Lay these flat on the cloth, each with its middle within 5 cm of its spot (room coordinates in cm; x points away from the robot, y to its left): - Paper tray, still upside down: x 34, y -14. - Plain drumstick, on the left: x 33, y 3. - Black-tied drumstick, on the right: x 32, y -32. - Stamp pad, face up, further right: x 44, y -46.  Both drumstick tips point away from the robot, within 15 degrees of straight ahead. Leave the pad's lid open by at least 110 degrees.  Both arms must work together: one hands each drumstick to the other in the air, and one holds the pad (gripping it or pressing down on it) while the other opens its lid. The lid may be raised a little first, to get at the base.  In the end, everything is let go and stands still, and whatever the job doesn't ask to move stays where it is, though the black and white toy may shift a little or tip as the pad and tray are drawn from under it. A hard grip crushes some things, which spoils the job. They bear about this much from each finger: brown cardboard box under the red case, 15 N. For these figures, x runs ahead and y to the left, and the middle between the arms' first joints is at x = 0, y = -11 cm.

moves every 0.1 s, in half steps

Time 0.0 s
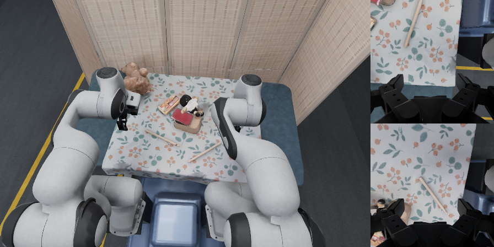C561 R558721368501600498495498400085e552636251 L433720373499600498494498400085e427635256

R494530502500492500495 L508524510500504500500
R486558505500482500495 L517550517500510500500
R486564505500482500500 L519554519500510500500
R482582503500478500494 L525572521498514500485
R482590503500474500494 L529580525500516500485
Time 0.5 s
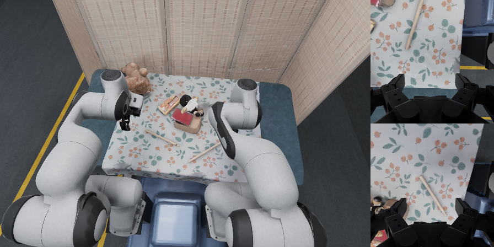C561 R556729369501600499503499400076e553634254 L436727376499600499490499400077e427634260

R480600503500470502500 L531588529500518498488
R486578501500476500500 L525570521498514498500
R486580501498476500493 L525572521498514498500
R486584505500474502493 L527574525500514498500
R484594507500470502500 L533584529500516498500
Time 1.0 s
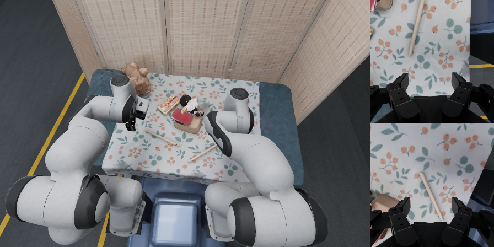C561 R553743370501600500517499402067e554632261 L439739381499600500482499402070e427630271

R488578503500478502500 L527570521500514498500
R488582501498476500494 L529574521498514498489
R486586503500474500494 L529576523498514498489
R484596505500470502500 L533586527500516498492
R490578502498478500500 L527570521500514498500
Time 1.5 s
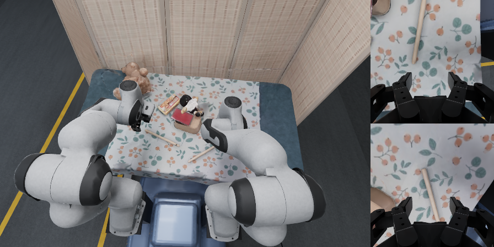C561 R549758371500600500531500405061e555629273 L444751385499600500475500403059e429628284

R490582502498476500489 L529574521498514498500
R488586505498474500489 L529578523498516498500
R486598505500470500492 L531584529500516498500
R490580500498476500500 L527568525498514498500
R492574500498480500500 L527572527498514498491
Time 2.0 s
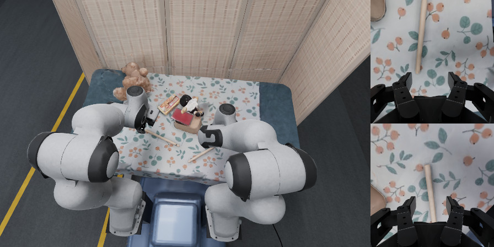C561 R546771371500600500544500410050e554628289 L448763388499600500467500405057e431628298

R494564502498482500500 L527570531498514498491
R496558504500482500500 L527570531500514498494
R496552504500484500500 L527566529500514498500
R498540504498488500500 L521552521500510498500
R500526504498492500500 L517544519498510500500
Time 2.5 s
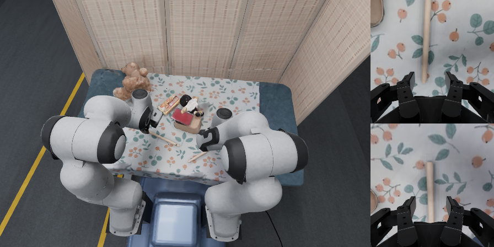C561 R545780371500600500551500414050e553629299 L452773392500600500462500408050e433630310

R502514504500494500500 L515536517500508500500
R502508506 L515534517500508500500
R504506504 L513532513500508500500
R504506502 L511530512500508500500
R504506502 L511530512500508500500
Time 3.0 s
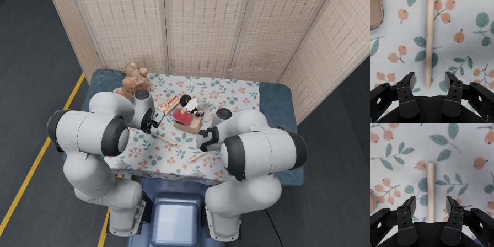C561 R545780372500600500552500415050e552629301 L453777393500600500460500408050e434632316

R502506500 L511528512500508500500
L511526512500508500500
L508522510500506500500
L506516508
L504514506
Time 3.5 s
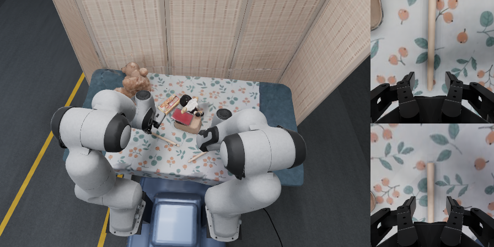C561 R545781372500600500553500415050e552629302 L454780394500600499458500409050e435633319

L504510506
L504510504
L504510504
L504510504
L502508502
L502504502
